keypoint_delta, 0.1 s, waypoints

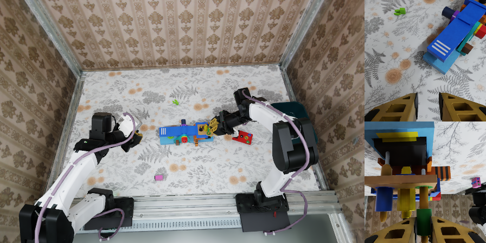R 104 831 433, -77 63 -5, 5 -1 -100, 14. L -199 789 393, 54 67 51, 69 0 -72, 21. Camera 939, -2 87 49, 100 2 0

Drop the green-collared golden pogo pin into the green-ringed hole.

R502507497499499497498499505 L500500501497500501504500495
